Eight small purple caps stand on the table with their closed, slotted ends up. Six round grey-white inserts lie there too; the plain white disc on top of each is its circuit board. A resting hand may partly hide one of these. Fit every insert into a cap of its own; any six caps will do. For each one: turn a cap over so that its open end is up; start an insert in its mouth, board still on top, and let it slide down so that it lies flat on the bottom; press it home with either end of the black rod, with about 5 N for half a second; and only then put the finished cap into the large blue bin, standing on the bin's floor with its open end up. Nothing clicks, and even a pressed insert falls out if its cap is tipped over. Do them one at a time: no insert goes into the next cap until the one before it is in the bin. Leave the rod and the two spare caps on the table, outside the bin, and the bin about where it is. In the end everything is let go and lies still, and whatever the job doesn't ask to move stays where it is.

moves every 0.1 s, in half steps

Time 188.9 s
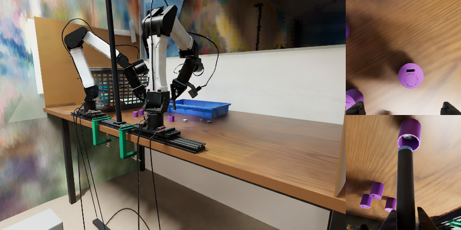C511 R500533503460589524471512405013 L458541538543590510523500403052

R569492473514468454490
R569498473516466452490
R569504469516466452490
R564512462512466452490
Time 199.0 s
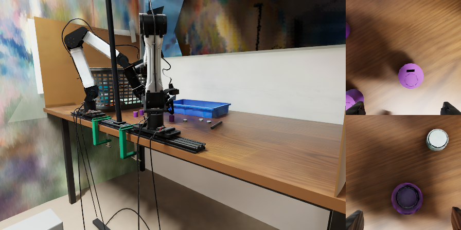C511 R496551505548582530549503413062 L458541538543590510523500403052

R507508505
R513516508
R517524504494500501500
R518528496490500499500
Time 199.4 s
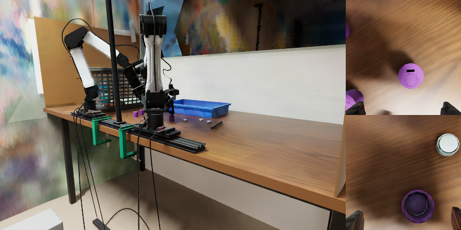C511 R497552508548582531550504413062 L458541538543590510523500403052

R513528492488500500500
R509526493488500501500
R509522493490502501500
R508520497492502501500
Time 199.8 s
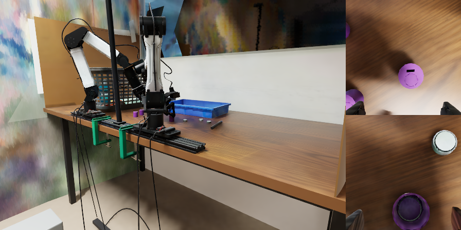C511 R498555507549583527550499414062 L458541538543590510523500403052

R506518499
R506518499
R506514497
R507512493
